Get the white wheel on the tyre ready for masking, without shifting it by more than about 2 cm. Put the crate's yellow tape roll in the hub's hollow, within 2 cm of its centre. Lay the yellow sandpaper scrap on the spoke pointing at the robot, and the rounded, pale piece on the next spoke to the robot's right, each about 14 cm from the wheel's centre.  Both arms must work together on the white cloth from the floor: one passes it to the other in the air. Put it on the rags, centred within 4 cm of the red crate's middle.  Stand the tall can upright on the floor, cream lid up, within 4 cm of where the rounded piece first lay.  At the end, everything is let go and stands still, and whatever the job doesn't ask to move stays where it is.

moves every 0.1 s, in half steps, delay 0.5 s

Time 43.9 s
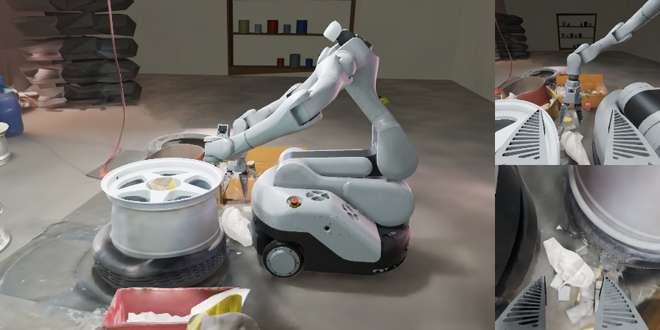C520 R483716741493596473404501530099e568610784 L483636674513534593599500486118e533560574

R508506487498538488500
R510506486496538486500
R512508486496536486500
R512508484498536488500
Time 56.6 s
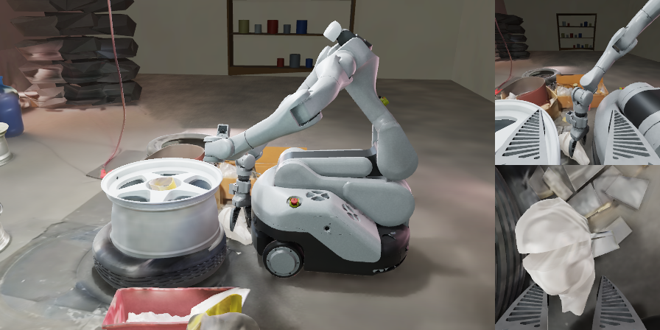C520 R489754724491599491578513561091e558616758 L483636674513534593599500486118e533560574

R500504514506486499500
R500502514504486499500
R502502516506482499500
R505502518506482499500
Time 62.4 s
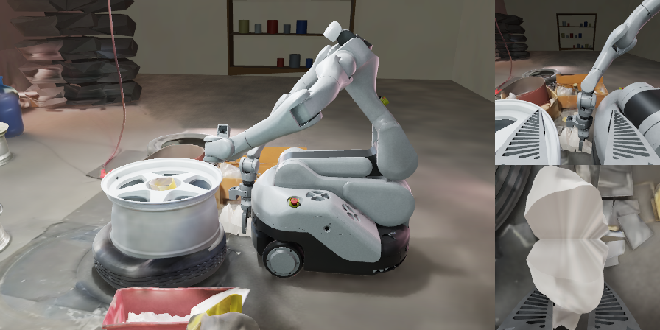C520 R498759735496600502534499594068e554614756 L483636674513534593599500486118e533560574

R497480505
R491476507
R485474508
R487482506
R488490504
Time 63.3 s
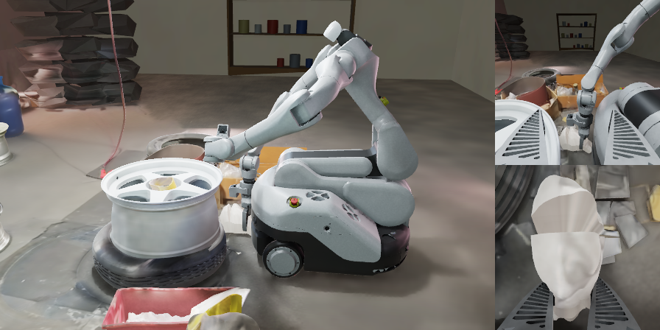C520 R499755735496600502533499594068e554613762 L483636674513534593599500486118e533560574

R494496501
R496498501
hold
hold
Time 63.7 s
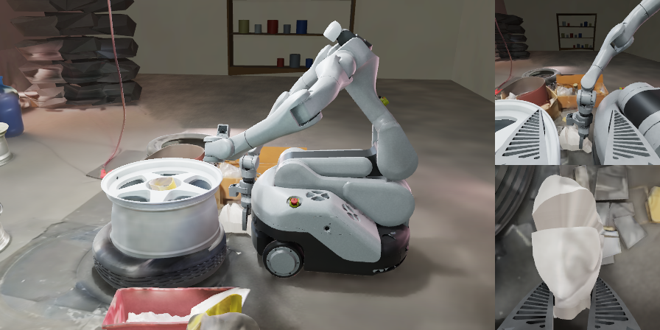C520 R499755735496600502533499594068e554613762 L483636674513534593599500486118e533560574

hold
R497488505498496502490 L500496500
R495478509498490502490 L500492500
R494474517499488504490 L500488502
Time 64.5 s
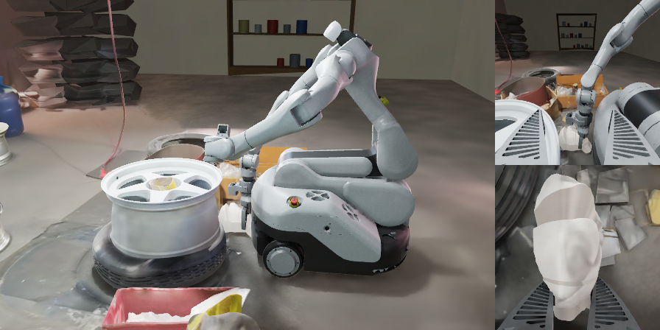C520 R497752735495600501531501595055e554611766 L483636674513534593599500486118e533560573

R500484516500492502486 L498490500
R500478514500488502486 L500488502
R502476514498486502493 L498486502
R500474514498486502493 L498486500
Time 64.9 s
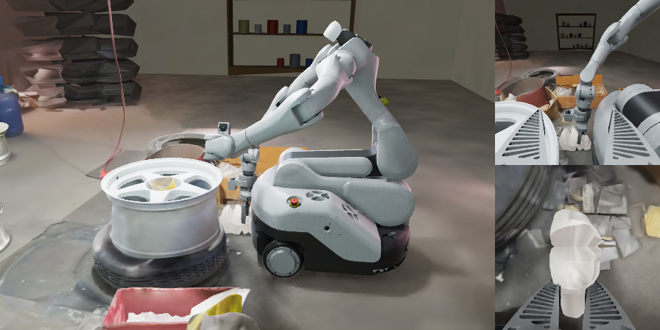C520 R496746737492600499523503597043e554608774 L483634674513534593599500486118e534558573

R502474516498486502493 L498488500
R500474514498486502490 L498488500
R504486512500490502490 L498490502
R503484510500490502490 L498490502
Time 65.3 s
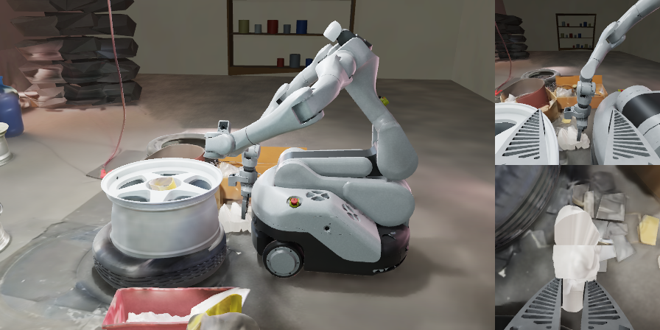C520 R495742740490599497517504598039e555605780 L484632675513534593599500486118e535557572

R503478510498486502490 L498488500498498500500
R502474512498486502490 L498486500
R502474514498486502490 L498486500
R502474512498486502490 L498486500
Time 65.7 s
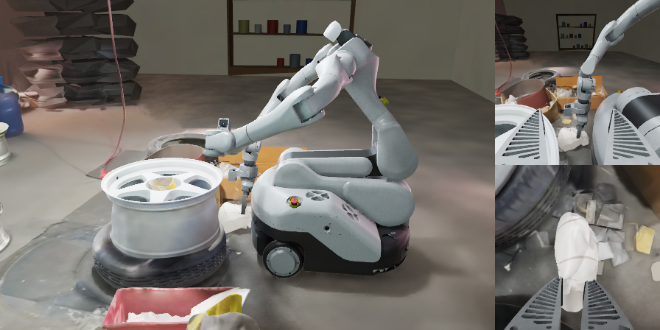C520 R494737742488599495509506599039e556602785 L484631675513534593599500486118e535556572

R504478512498486502490 L498488500
R503476510498486502490 L500486502
R503474510498486502490 L500486502
R503474510499486504490 L498486500
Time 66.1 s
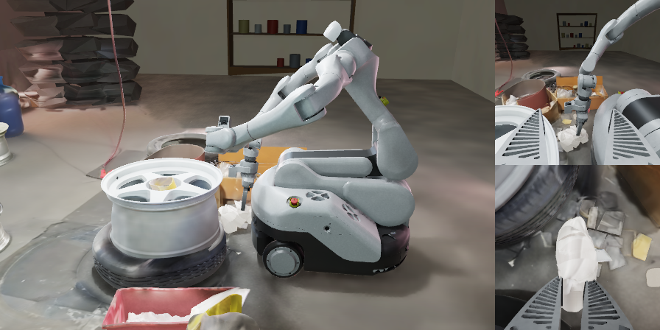C520 R494732743486599493501508600039e557598790 L484628675512535593599500487118e536555571

R505474509499484504490 L498486500
R505474509498484502490 L500484500
R503480510500488502490 L500488500
R505480507500488502490 L498488502
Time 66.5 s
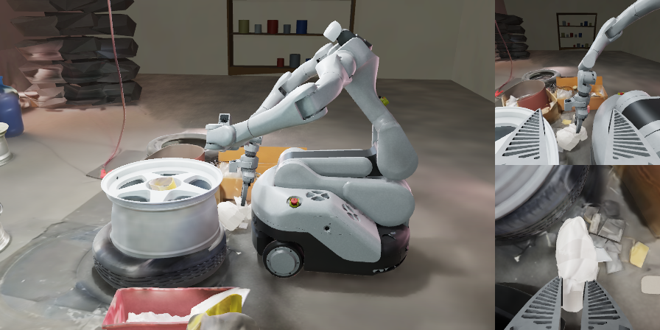C520 R493726745484598489490509599039e558594795 L484626675512535593599500487118e537553570

R507478503498486502490 L500486502498500500500
R505474505499484504490 L500484502
R505474507499484504490 L500484500
R507474507498486502490 L498486500
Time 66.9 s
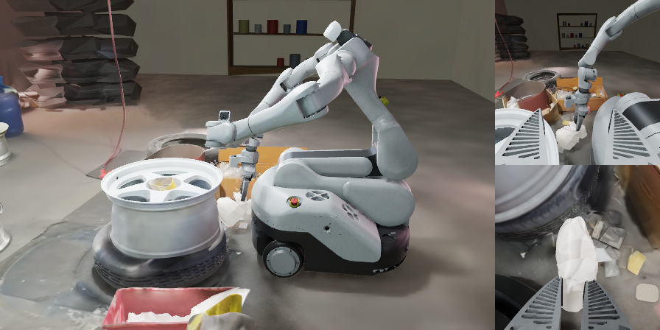C520 R492721746482598487482510598039e559590798 L484624675512535593599501487118e538552570

R507474505498486502490 L498484500
R507474503499484504490 L500484502
R507474503499484504490 L502484502
R507472503498484502490 L500484500
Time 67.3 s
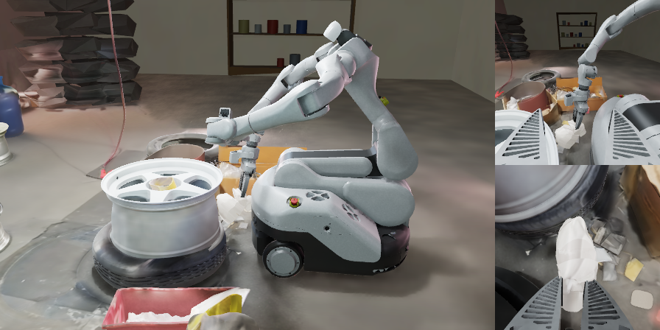C520 R492716746481597483472511595039e561587801 L485622675512536592599500487118e539551569

R507476503498484502490 L500486500
R507476503499484504490 L500486500
R507474503499484504490 L502484502
R507474505498486502490 L502482502498500500500
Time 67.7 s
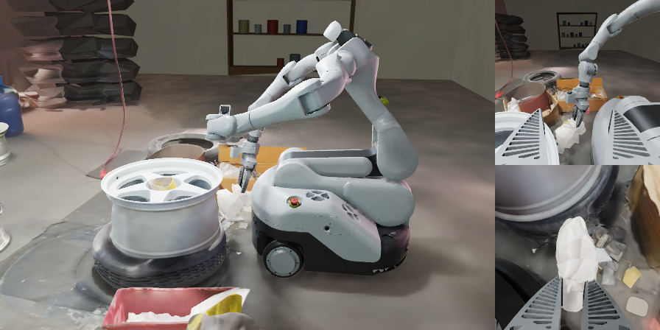C520 R492710746479596479462512592038e563583805 L485619675512536593599501487118e540550569

R507474505498486502490 L500484500
R507478505499486504490 L500486500
R507476503499486504490 L500486502
R506476501498484502490 L500484502
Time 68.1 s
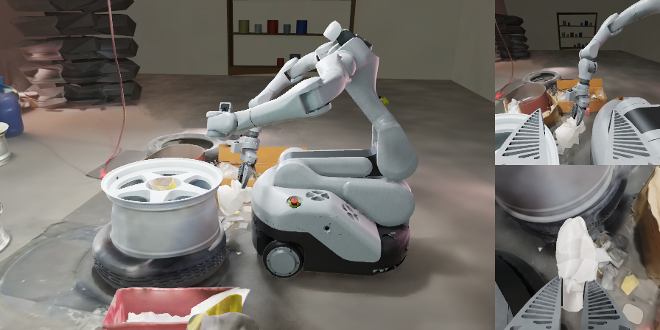C520 R492703746478594474451512586038e565579807 L485616675512536592599500487118e541548568

R505474503498484502490 L500484500
R507474505499484504490 L502484500
R507476505499486504490 L502484502
R506476501499488504490 L502492502
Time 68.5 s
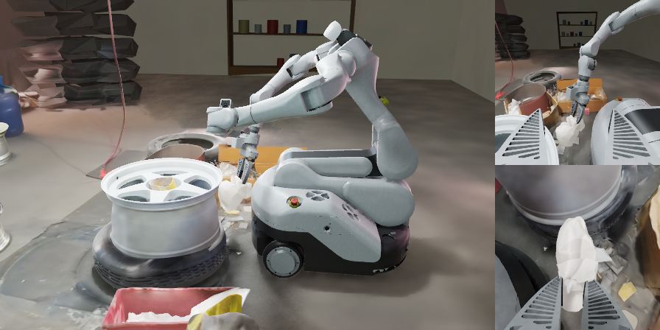C520 R492698746478593470442512581038e568576810 L485614676512537592599501487118e542547568

R502474500499486504490 L506502499
R502474498497486505490 L506506499e496494501
R502472500497486505490 L506506499e494492501
R504474499497486505490 L490482501
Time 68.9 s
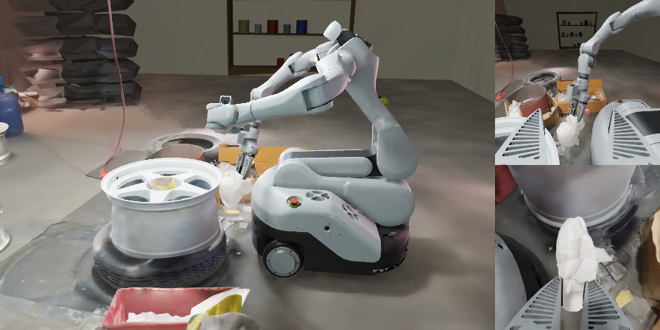C520 R492692746479592466434512574038e570573811 L485610676512537592599502487118e543546567

R502484500498492502490 L492490501
R502486498498494502490
R503480495498490502490
R503474495497488505490
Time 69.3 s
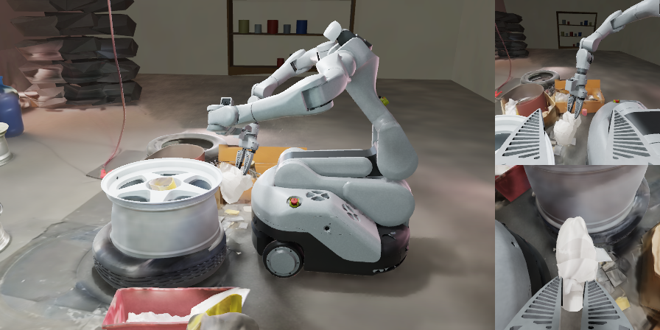C520 R492687746479590463427511568038e572571813 L486612676513537592599499486118e543546567

R501472494497488505490 L498496500
R503474493496490503490
R501478496496490503490
R501478496497490505490
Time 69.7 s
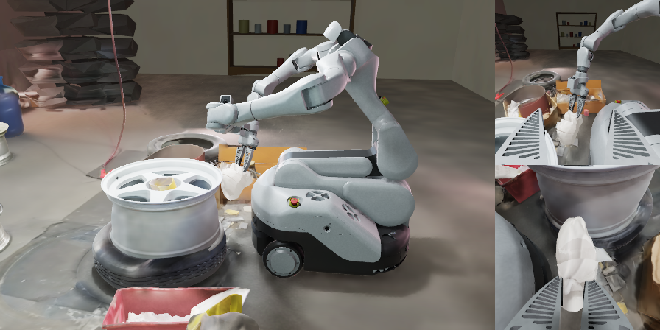C520 R492683745479589460423510563038e574569814 L485611676513537592599500486118e543546567

R501476494497492505490
R501474492497492505490
R499474492497490505490
R499472490495490505490
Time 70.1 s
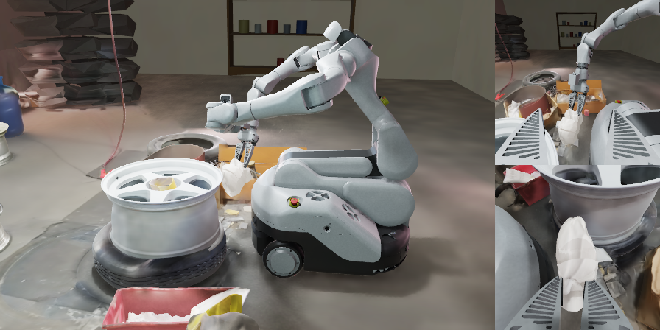C520 R491677743480587455417510555038e576567814 L485611676512537592599500487118e543545567

R499470490495492505490
R499478494496494503490
R499480494496494503490
R497476492497492505490
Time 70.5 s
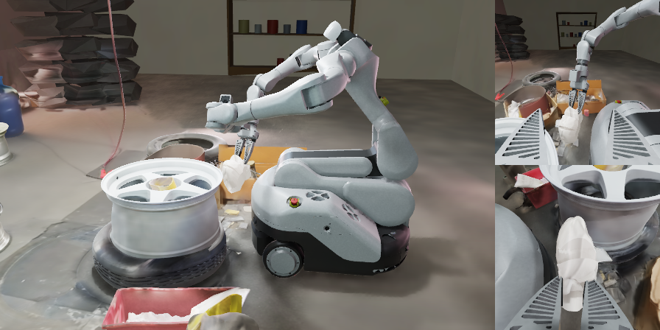C520 R492672742481585452414509551038e578566815 L485611676512537592599500487118e543545567

R497474492497492505490
R498474488497492505490
R498474488497492505490
R498472488495494505490e502486502
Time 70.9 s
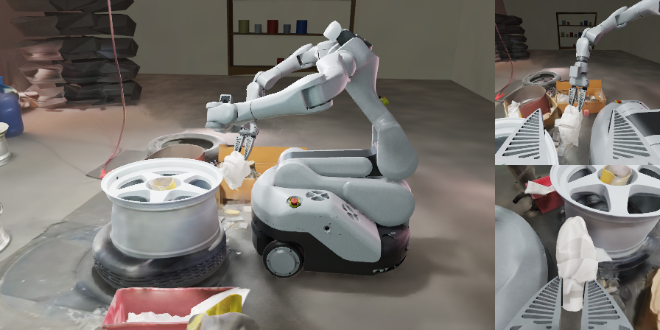C520 R491667739481583447411509545038e579565815 L485611676512537592599500487118e543545567

R499472490495494505490e502484502
R491474495497494505490
R493478493497494505490
R501482492496494503490
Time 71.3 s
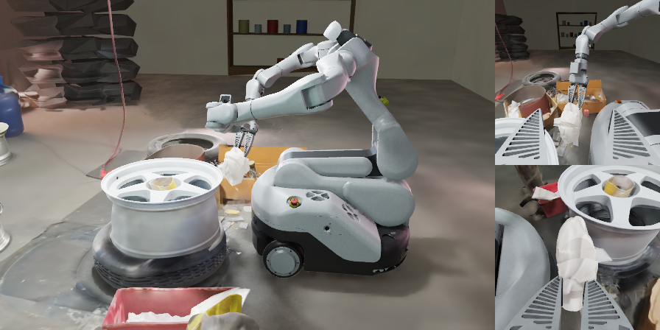C520 R491662737482581444409508541038e580564816 L485611676512537592599500487118e543545567

R503478490496494503490
R499476490496494503490
R498474488495494505490
R498474488495494505490
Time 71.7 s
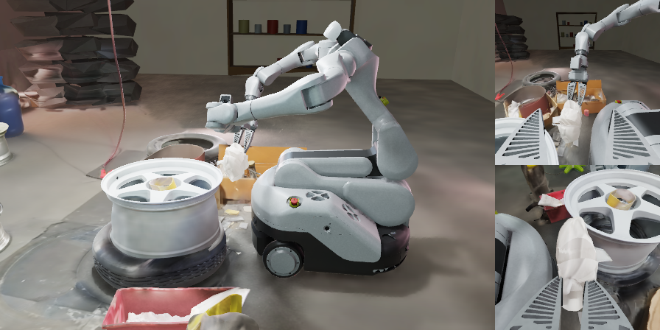C520 R490656735482578440407507537038e580562816 L485611676512537592599500487118e543545567

R499474490496494503490
R499478490496494503490
R499480490496494503490
R499482492496496503490
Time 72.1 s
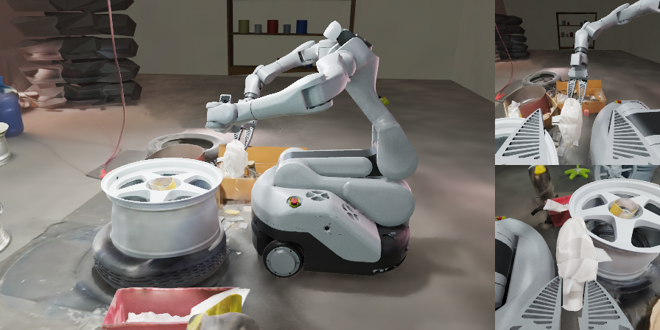C520 R490652732483576437406506533038e580562816 L485611676512537592599500487118e543545567

R499482494496496503490
R501484494
R499486494498496502490
R501488494
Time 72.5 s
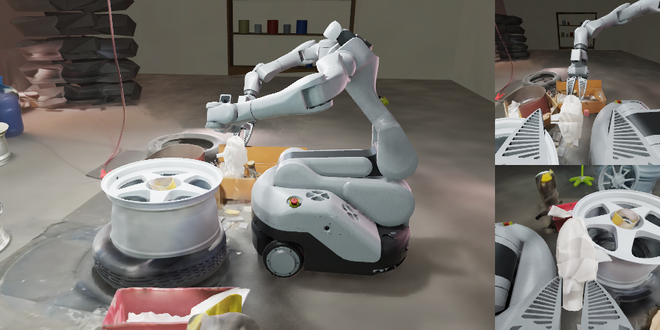C520 R490647730484573434404505529038e581561816 L485611676512537592599500487118e543545567

R501488494498496502490
R501490496
R499492496498498502490
R500492498
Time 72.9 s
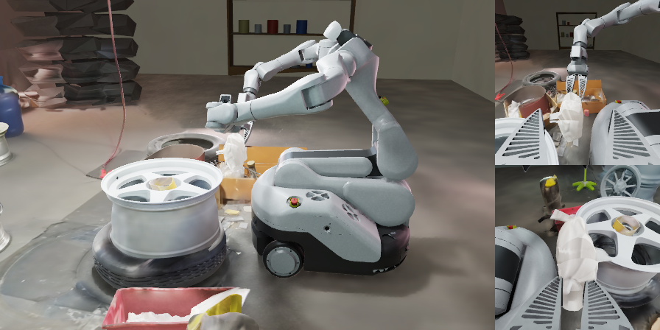C520 R490644728484572432404504527038e581561816 L485611676512537592599500487118e543545567

R501492496498498500490
R503494495
R501494496498498500490
R501494496e496488501
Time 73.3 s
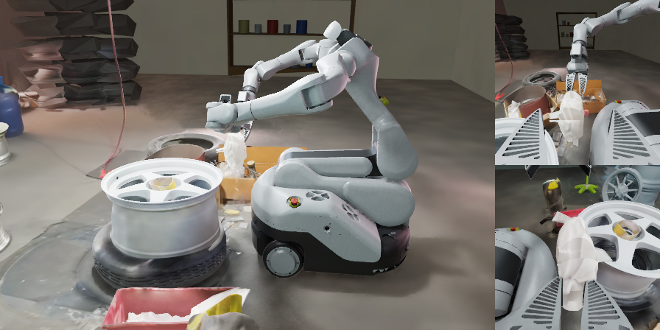C520 R489642727484571431403503525038e580561816 L485611676512537592599500487118e543545567

R500492498498498500490e496486501
R488482500
R495488497498498502490
R503498495
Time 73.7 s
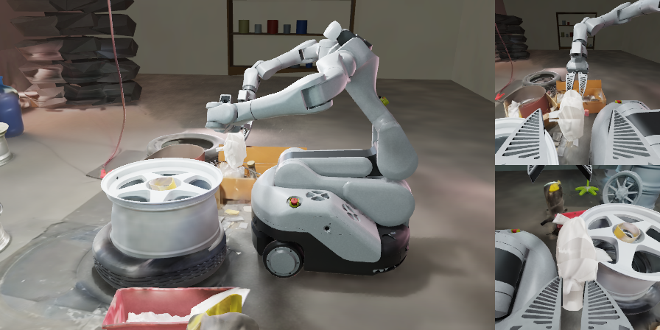C520 R490640727485570430403503524038e580560816 L485611676512537592599500487118e543545567

R504498497498498500490
R504498497
R504498499
Le508508499
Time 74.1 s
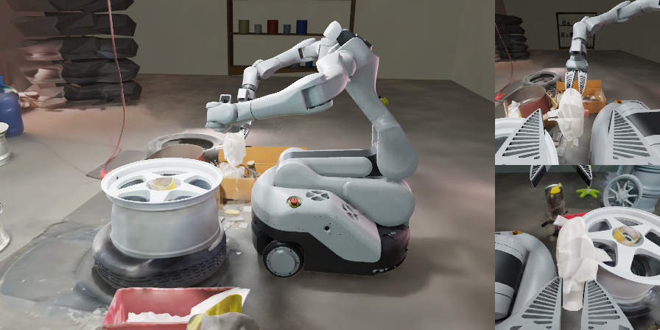C520 R489638726485569429403502523038e580559816 L485611676512537592599500487118e543545567

R504502499 Le508508499
R504504499 L516522498497500492500
R504504499 L506506499
R504504499
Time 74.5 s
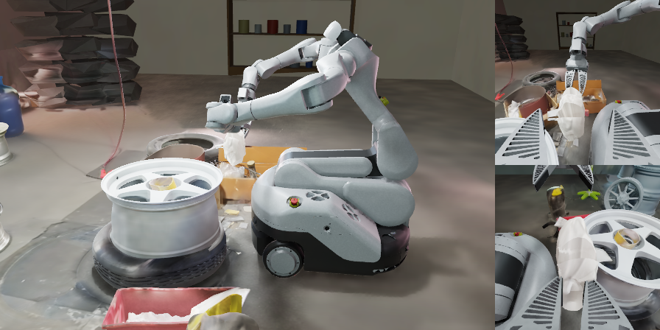C520 R489637725485568428402502522038e580559816 L484609676512537592599502487118e543546567

R504502499
R504502499 L504504497
hold
hold
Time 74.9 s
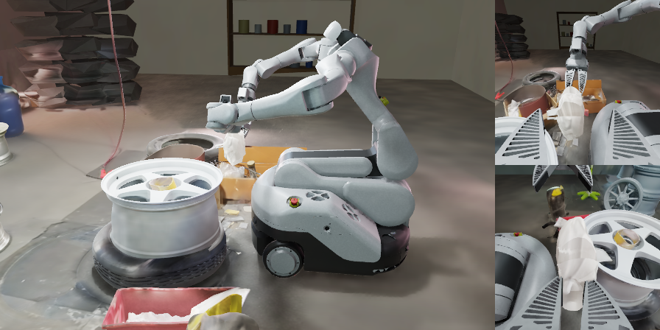C520 R489637725485568428402502522038e580559816 L485611676512537592599500487118e543546567

hold
hold
hold
L492528503
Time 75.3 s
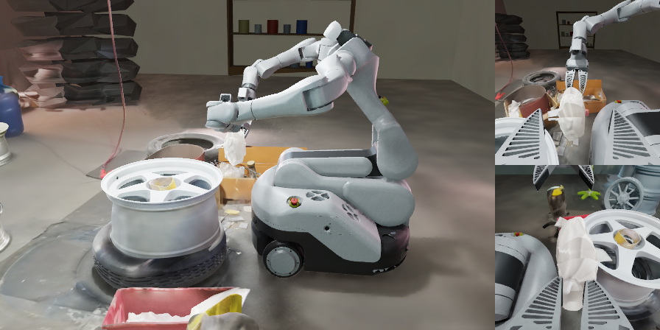C520 R489637725485568428402502522038e580559816 L485611676512537592599500487118e544547567

L487558506500500498500
L483572509
L489546508
L490544514500502498500
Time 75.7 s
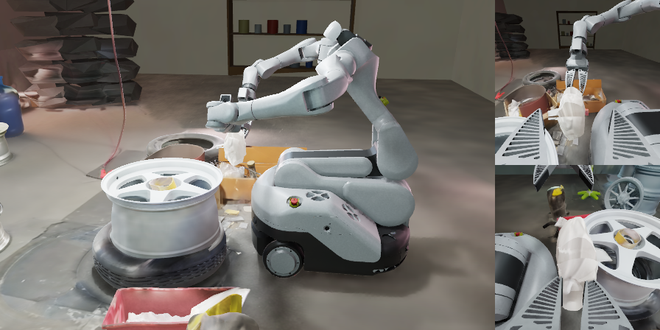C520 R490637725485568428402502522038e580559816 L485611676512537592599500487118e543548568

L489556520
L491560524
L494534515
L499518522
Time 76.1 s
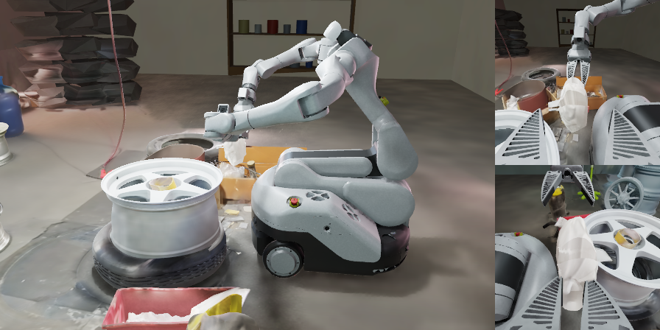C520 R490637725485568428402502522038e580559816 L483622676513538592599499487118e539553570

L500516530
L505516532
L506514527
L505512523
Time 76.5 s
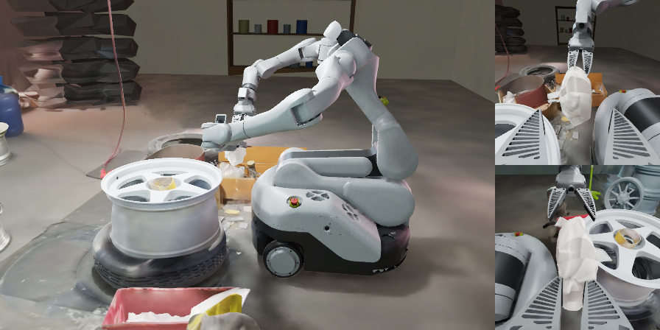C520 R490637725485568428402502522038e580559816 L482632680514538591599498486118e534559573

L503510518
L502508514
L502506512
L502506512
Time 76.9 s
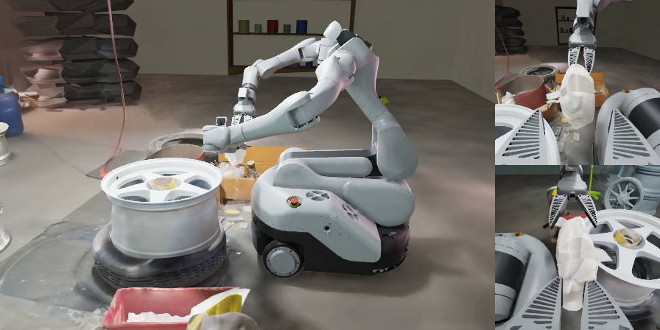C520 R490637725485568428402502522038e580559816 L482634685514538591599498486118e533561574

L502506514
L502508514
L503506508500500498494
L503504504500500498494
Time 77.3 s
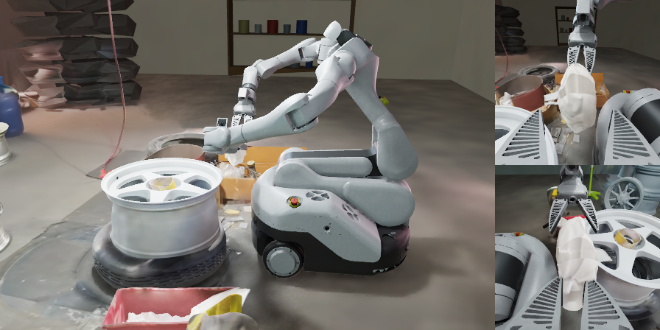C520 R490637725485568428402502522038e580559816 L482636688514538591599498486118e532563575

L500500502500500498488
L500500502502500500488
L498498500502498500488
L498498500500498500488
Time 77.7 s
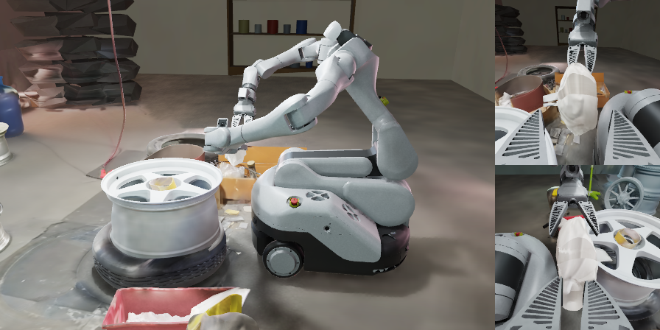C520 R490637725485568428402502522038e580559816 L483637690514538591599498486117e531563575

L498498500500500500488
L498500500500500500488
L496498501500500500488
L498498500500500502488
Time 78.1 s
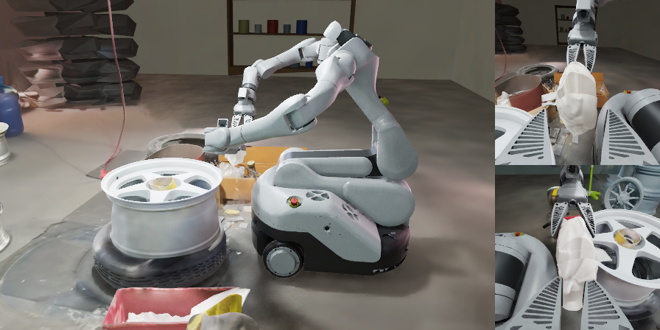C520 R490637725485568428402502522038e580559816 L483637690514538591599497486098e531563576

L498498500500500500488
L498500500500500500488
L500500500500500500488
L500500500500500500488
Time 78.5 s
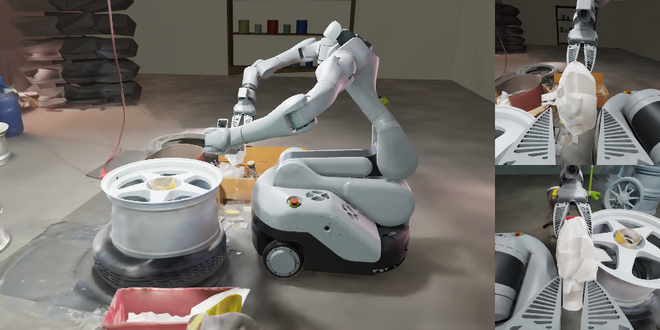C520 R490637725485568428402502522038e580559816 L483637690514538591599497486078e531564576

L500500500500500500488
L500500500500500500488
L500500500500500500488
L500500500500500500488
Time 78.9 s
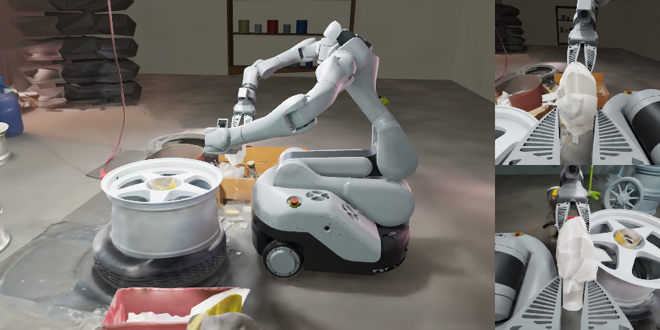C520 R490637725485568428402502522038e580559816 L483637690514538591599497486058e531564576

L500500500500500500494
L500500500500500500494
L500500500500500500494
L500500500500500500504
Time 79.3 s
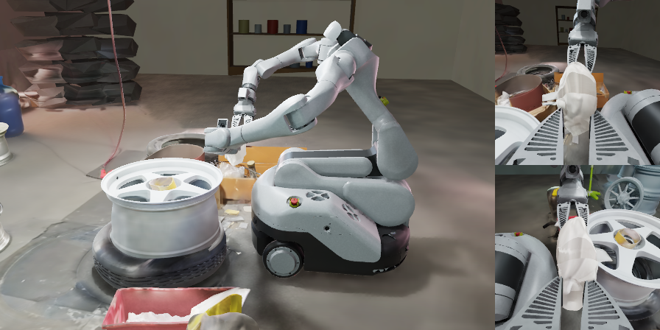C520 R490637725485568428402502522038e580559816 L483637690514538591599497486047e531564576

hold
hold
R500500500500498500540
R500500500500498500540
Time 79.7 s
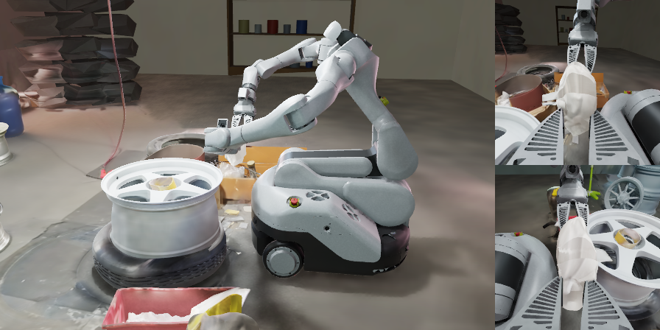C520 R490637725485568428402502522038e580559816 L483637690514538591599497486047e531564576

R498500500500500500540
R498500500500500500529 L500500500500500500488
R498500500500500500519 L500500500500500500494
R498500500500500500508 L500500500500500500488
L500500500500500500488
L500500500500500500488
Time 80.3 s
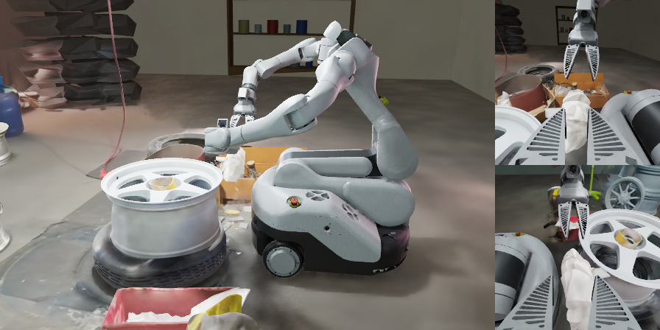C520 R490637725486568428402503521087e580559816 L483637690514538591599497486036e531564576

L500500500500500500489
L500500500500500500491
L500500500500500500494
L500500500500500500495
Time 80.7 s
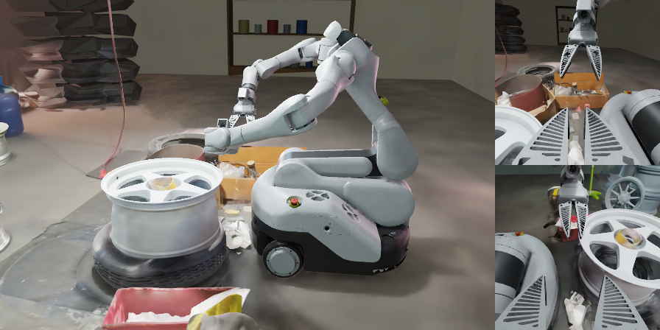C520 R490638725486568428402503522099e580559816 L483637690514538591599497486018e531564576

hold
hold
hold
R497510507502500500500e498502500
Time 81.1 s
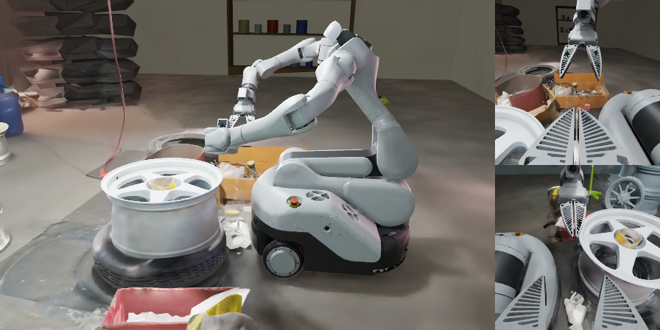C520 R490638725486568428402503522099e580559816 L483637690514538591599497486001e531564576

R489538524508500499500e490508497 L500500500500500500504
R482576545516500500500e479520495
R481612561522498497500e470532490
R484642571523498495500e465546485
R492662572525498492500e465560481
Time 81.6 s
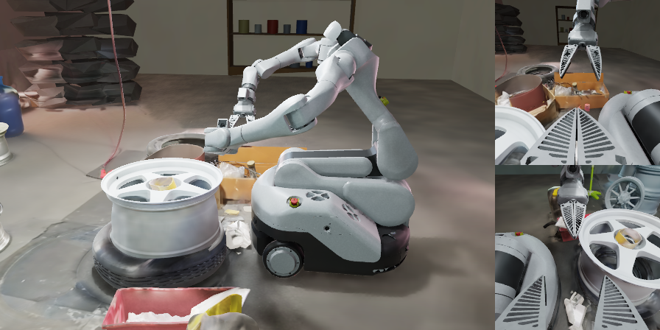C520 R488639726486569429402502522099e578560816 L483637690514538591599497486000e531564576

R506672570525498490500e470572474
R521678564523498489500e480582471
R538676555518500485500e491586467
R553664545514502486500e501582465
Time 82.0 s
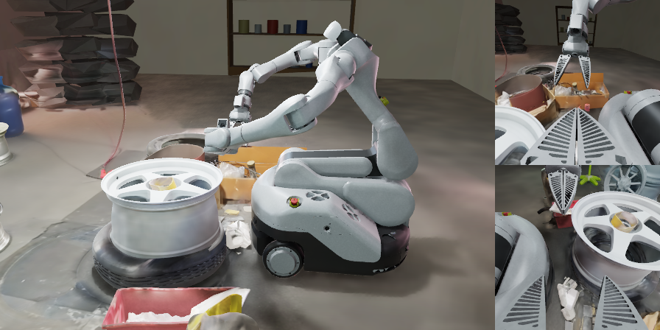C520 R482656738485578439402498521099e574565814 L483637690514538591599497486000e531564576

R560642536512502486500e509570468
R554610524510500488500e510556474
R540570512505500491500e508534483
R525534502e505514493
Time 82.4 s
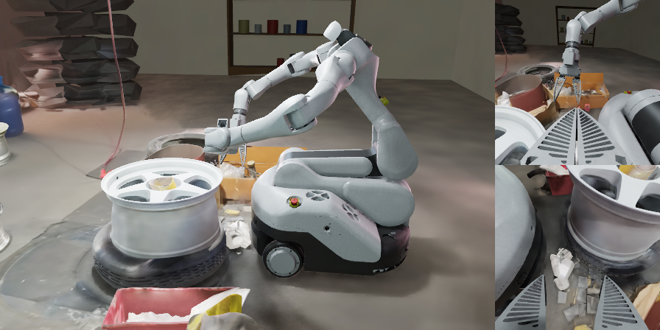C520 R481687753489587453402499521099e569578809 L483637690514538591599497486000e531564576

R508510501
R504502501
R504502501
R504504501
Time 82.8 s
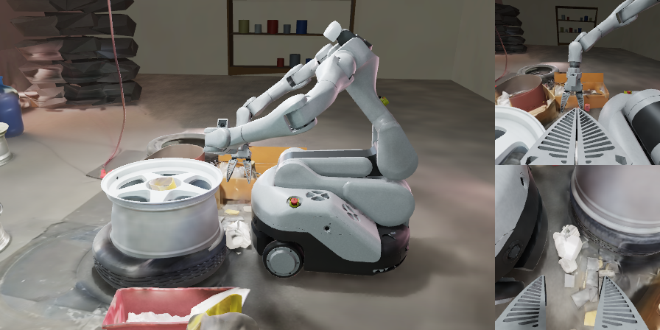C520 R490709759495591459403505522099e570589804 L483637690514538591599497486000e531564576

R504504501
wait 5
R499516492505494503500e493504495
R500558472511478506500e474518477
R496592442516460514500e453532456
R487598423519448519500e441534444
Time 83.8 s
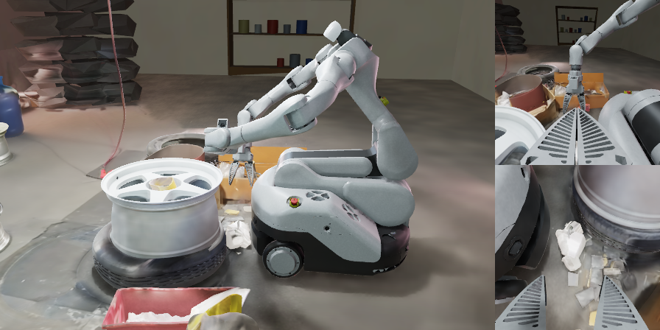C520 R491711759496591459402505521099e569592802 L483637690514538591599497486000e531564576

R482580422517448520500e443528444
R477544441510462515500e457516458
R481512468503484508500e479506481
R484496490
R492496501
